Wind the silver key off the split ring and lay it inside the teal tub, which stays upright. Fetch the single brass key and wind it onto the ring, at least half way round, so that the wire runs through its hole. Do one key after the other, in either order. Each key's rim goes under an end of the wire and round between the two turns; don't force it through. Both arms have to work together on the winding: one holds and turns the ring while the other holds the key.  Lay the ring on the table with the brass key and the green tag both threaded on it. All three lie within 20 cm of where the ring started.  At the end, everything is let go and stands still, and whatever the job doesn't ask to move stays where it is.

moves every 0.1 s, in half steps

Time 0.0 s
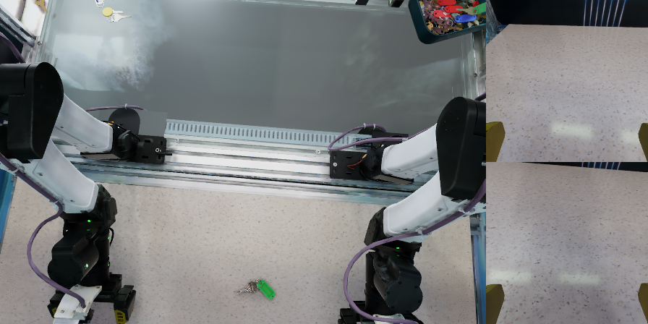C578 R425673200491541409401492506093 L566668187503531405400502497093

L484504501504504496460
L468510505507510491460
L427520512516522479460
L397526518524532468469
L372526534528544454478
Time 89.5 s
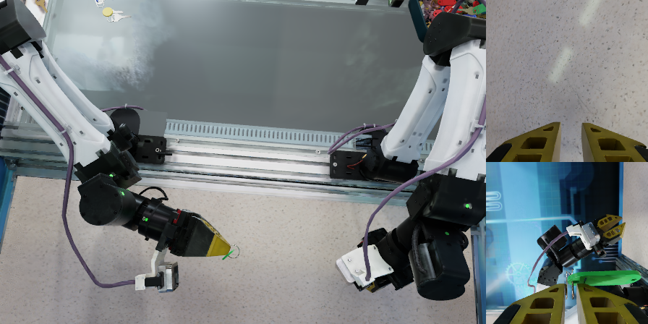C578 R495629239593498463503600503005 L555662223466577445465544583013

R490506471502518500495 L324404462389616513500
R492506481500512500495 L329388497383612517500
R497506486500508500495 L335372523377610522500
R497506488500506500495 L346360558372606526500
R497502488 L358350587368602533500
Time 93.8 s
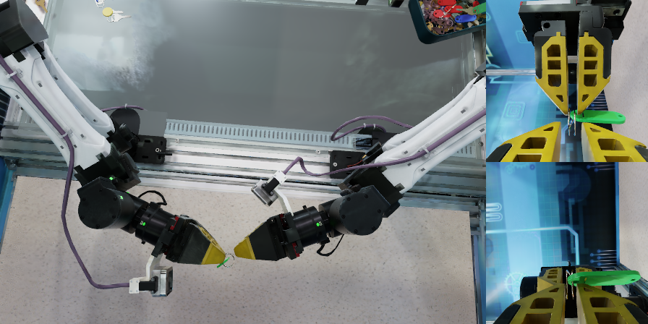C578 R493631236591499459503600504005 L497630239405501468501600501013

R509502511500494500495 L500504494502494500500
R509498509 L498502498
R507498508 L498502498
R507498508
R507498508
R507498508
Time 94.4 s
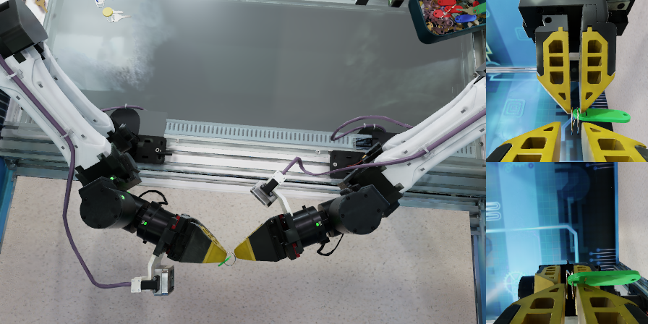C578 R494631237591499459502600504005 L497630238406502466501600501013

R505498508
R505498508
R505498508
R505498508
R507498508
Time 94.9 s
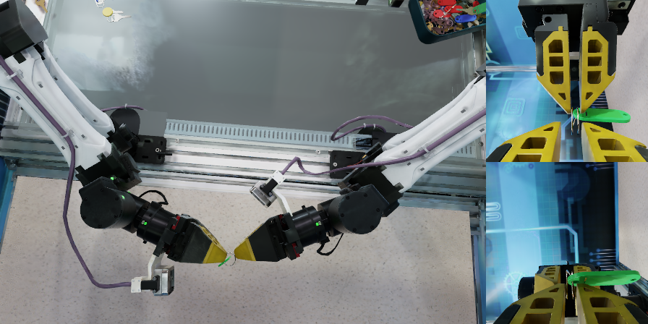C578 R494631237591499459503600504005 L497630238406502466501600501013

R507496508 L500502500
R509496509 L502500500
R504496506 L502498498
R495496492
R491496487500508500495
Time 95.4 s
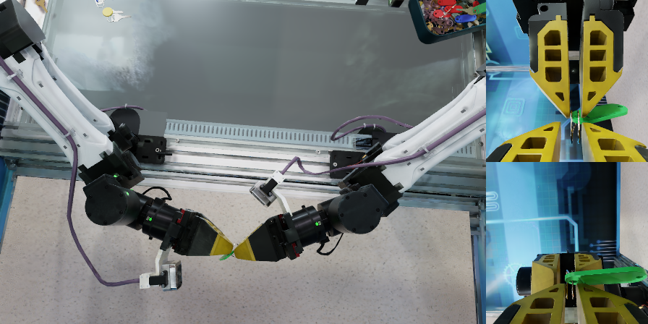C578 R496631240593499464503600504005 L497630238406502466501600501013

R491496485500508500495
R491496485500508500495
R491496485500508500495
R491496485500508500495
R491496487500508500495
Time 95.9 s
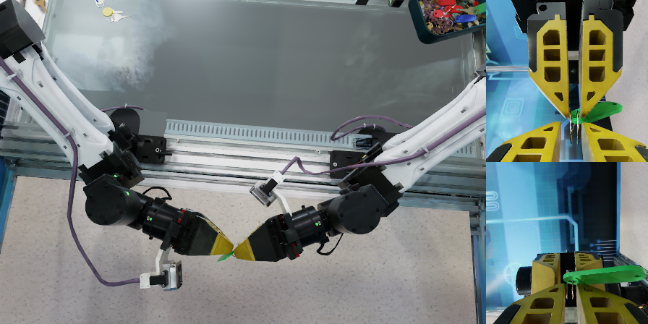C578 R496631240593499465502600504005 L497630238406502466502600501013

R493496489500506500495
R493496491500506500495
R495496490
R498496494
R498496496
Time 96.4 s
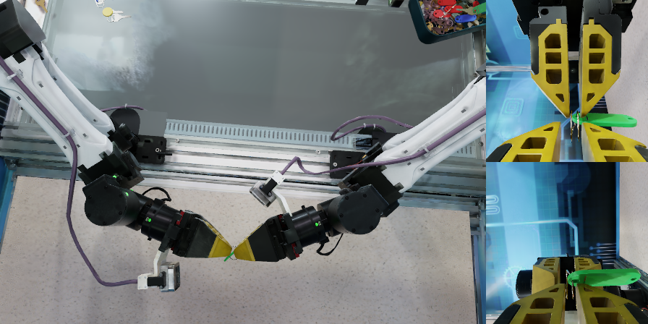C578 R496631239593499462502600504005 L497630238406502466502600502013

R498496498
R500494498
R500496500
R502496500
R502496500
R502496500
R502496500
hold
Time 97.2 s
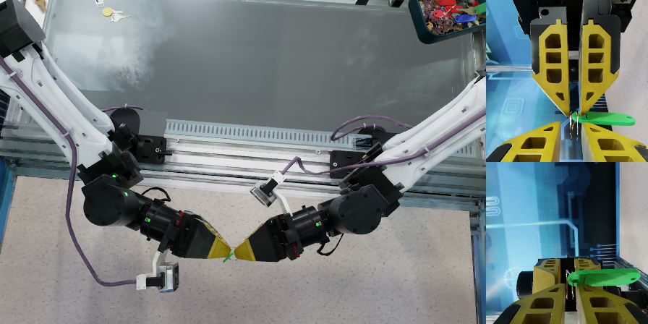C578 R495631239592499462503600504005 L497630238406502466502600502013

hold
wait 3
R500500500
R500500498500502500495 L500500500500502500500
R498498496 L502500500
R498498494500504500495
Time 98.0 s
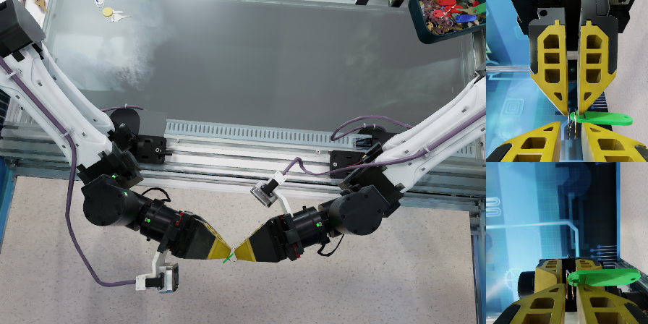C578 R495631238592499461503600504005 L497630238406502466502600502013

R498498496 L502500500
hold
hold
hold
hold
hold
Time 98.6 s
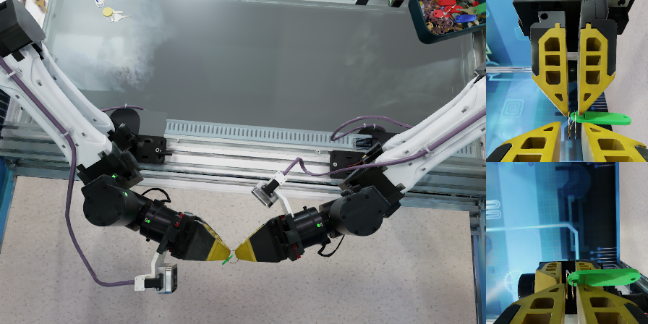C578 R495631238592499460503600504005 L497630238406502467501600502013

L500500500500500500486
L500500500500500500486
L500500500498500500495
L500500500498500500495
L500500500498500500495
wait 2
R500500500500500500514
R500500500500500500509
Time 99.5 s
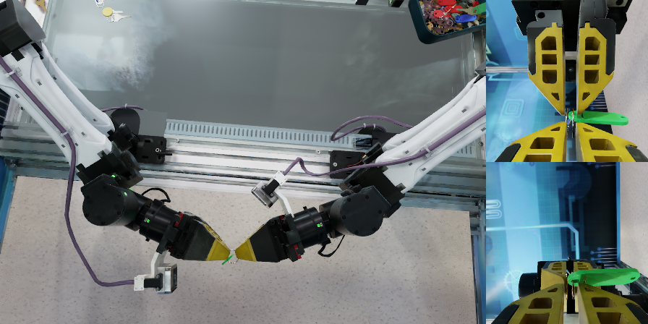C578 R495630238592499460503600504011 L497630238406502467502600502005

R500500500500500500507
hold
hold
hold
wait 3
R490500503
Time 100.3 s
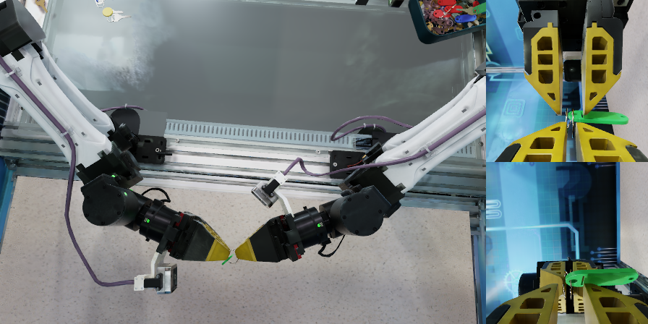C578 R495630238592499460503600504014 L497630238406502467501600501005

R483500507
R465502515
R452510524
R457530509507502509500 L500508498
R471554494513504517500 L500508498
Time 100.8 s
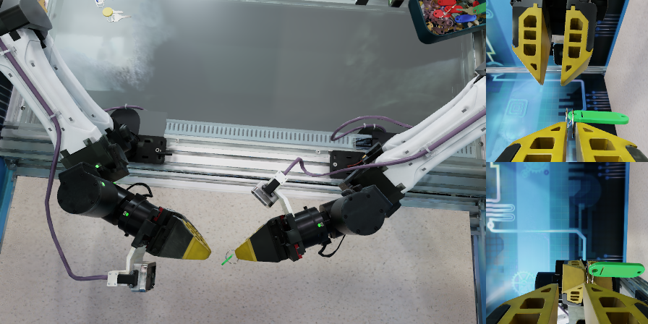C578 R487625238589495455505600498014 L497629238406500467500600500005

R465594463525518540500 L500508500
R447616438532530556500 L500508500
R404630431538542575500 L500508500512500501495
R370638434541548587500 L500508498520500504495
R329652469554546600500 L500508496541498513495
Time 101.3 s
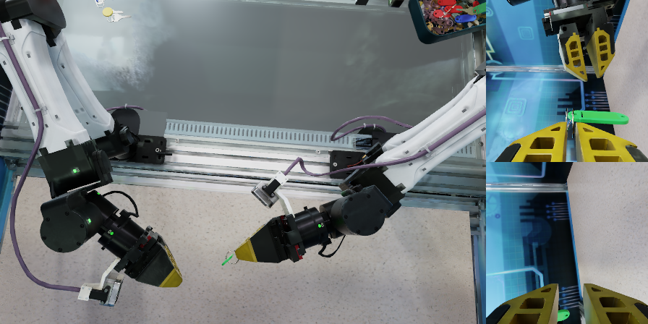C578 R475637226575526439478597513014 L497629238406500467500600502005

R302660508565542605500 L500508496560494519495
R274648564577536606500 L500510494578492528495
R258634607586528603500 L499510492591490533495
R262608661595520589500 L499510490599488536495
R277584698602512574500 L499510490603486540495
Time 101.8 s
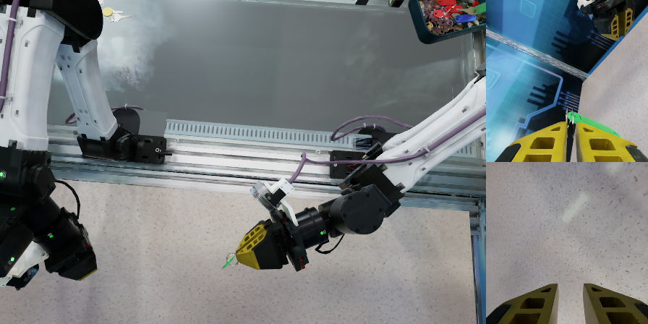C578 R423656232513582444441552562014 L497629237407500463482587545005

R320556741606508546500 L499510490604486542495
R360534764608506522500 L501510488604486544495
R415518764594522493485 L501510488604486546495
R455508748576538474485 L501510488604486546495
R489506720547564466500 L501512490602486548495
